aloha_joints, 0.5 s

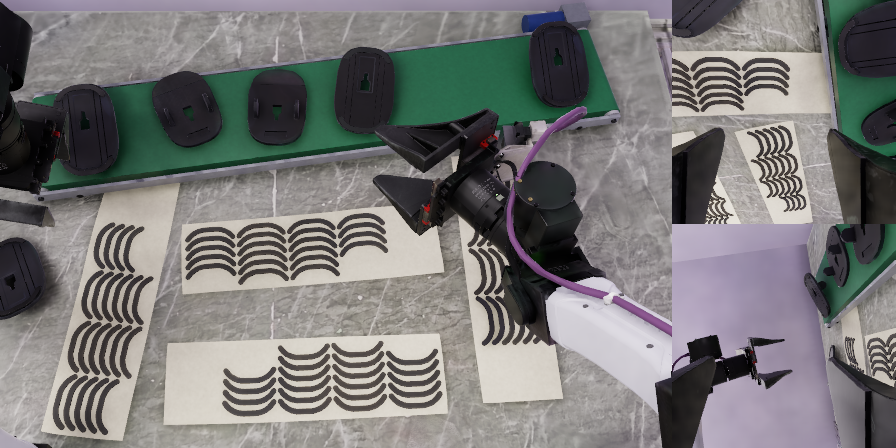R joints 19 89 37 42 -22 90, 374 -72 194, 74 66 -15, -16 -5 -99, 85. L joints 1 99 94 -80 -15 -86, 333 316 172, 9 25 -96, 100 -6 8, 78. Camera 2 -5 863, 39 -1 -92, 3 -100 2
[0.009, 1.735, 1.648, -1.396, -0.253, -1.505, 0.91, 0.335, 1.559, 0.650, 0.740, -0.386, 1.573, 0.99]

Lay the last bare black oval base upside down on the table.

[-0.169, 1.945, 1.865, -1.210, -0.435, -1.180, 0.91, 0.335, 1.559, 0.650, 0.740, -0.386, 1.573, 1.00]
